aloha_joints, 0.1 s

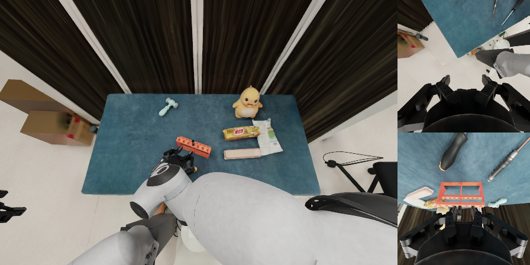R joints 14 11 41 -142 -83 124 -85, 388 63 135, 72 -28 -63, 34 94 -3, 40. L joints 38 -43 21 -150 15 106 31, 153 540 322, -2 -3 -100, -46 -89 3, 85. Camera 188 -11 830, 39 2 -92, 5 -100 0
[0.655, -0.757, 0.363, -2.619, 0.254, 1.858, 0.533, 1.00, 0.252, 0.186, 0.710, -2.474, -1.441, 2.164, -1.487, 0.47]

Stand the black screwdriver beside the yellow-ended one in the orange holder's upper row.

[0.655, -0.757, 0.363, -2.619, 0.254, 1.858, 0.533, 1.00, 0.192, 0.212, 0.714, -2.400, -1.202, 2.312, -1.678, 0.47]
